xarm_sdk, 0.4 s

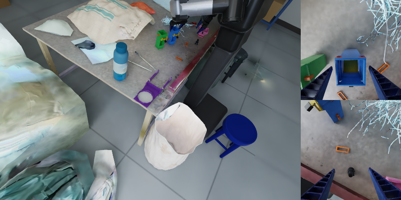R 250 -134 131, 28 24 -93, 62 -78 -1, 78. L 365 33 129, 24 -8 -97, -32 -95 0, 83. Camera -246 1158 868, 29 -51 -81, -72 -67 17
right.set_servo_cartesian([249.8, -134.5, 131.0, -179.4, -21.5, 38.4])
right.set_gripper_position(638)
left.set_servo_cartesian([365.2, 33.4, 129.5, 179.9, -15.0, -18.4])
left.set_gripper_position(681)

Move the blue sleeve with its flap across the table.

right.set_servo_cartesian([249.7, -134.5, 131.0, -179.4, -21.5, 38.4])
right.set_gripper_position(643)
left.set_servo_cartesian([364.7, 33.6, 127.0, 180.3, -14.8, -18.5])
left.set_gripper_position(150)
